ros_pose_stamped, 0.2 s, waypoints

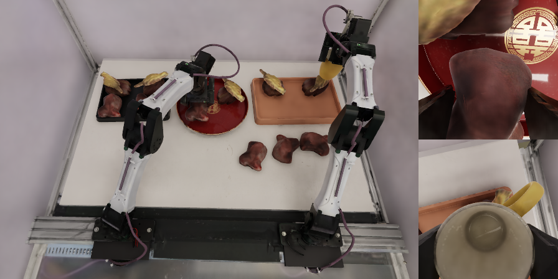R 604 -432 204, 77 -16 -62, -21 -98 0, 80. L 481 80 73, 40 1 -91, 2 -100 0, 73. Camera -179 12 939, 50 2 -87, 3 -100 -1
right_pose: {position: {x: 0.6041, y: -0.4324, z: 0.2037}, orientation: {x: 0.895, y: -0.094, z: 0.434, w: 0.046}}
right_gripper: {position: 0.0799}
left_pose: {position: {x: 0.4812, y: 0.0800, z: 0.0735}, orientation: {x: -0.978, y: -0.007, z: -0.207, w: 0.003}}
left_gripper: {position: 0.0727}

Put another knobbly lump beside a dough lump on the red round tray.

right_pose: {position: {x: 0.6056, y: -0.4311, z: 0.1931}, orientation: {x: 0.898, y: -0.092, z: 0.428, w: 0.043}}
right_gripper: {position: 0.0384}
left_pose: {position: {x: 0.4830, y: 0.0834, z: 0.0582}, orientation: {x: -0.981, y: -0.011, z: -0.194, w: 0.008}}
left_gripper: {position: 0.0327}
